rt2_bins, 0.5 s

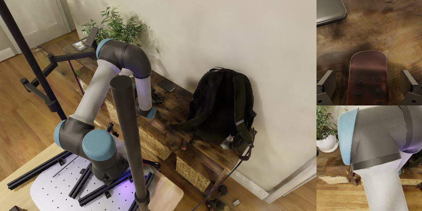R 588 178 345, 65 -31 -69, -42 -91 0, 70. Camera -146 -414 1378, 50 41 -76, 63 -78 0

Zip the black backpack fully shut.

0 123 130 150 127 128 128 44
